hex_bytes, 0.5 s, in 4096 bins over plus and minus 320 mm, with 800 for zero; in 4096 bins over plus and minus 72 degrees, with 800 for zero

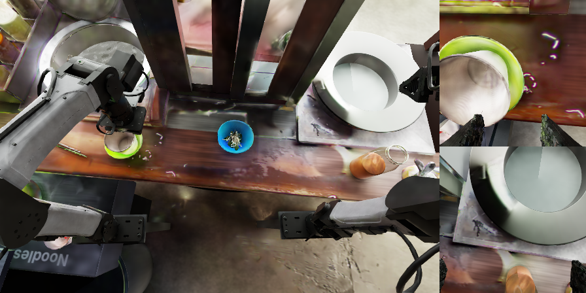R 465 413 287, -3 87 49, 100 1 5, 94. L -238 591 257, -10 99 3, 99 10 -10, 45. Camera 730, 2 94 33, 100 -2 0

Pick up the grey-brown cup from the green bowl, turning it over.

8008008008008008000008027FF8018027FF80287D
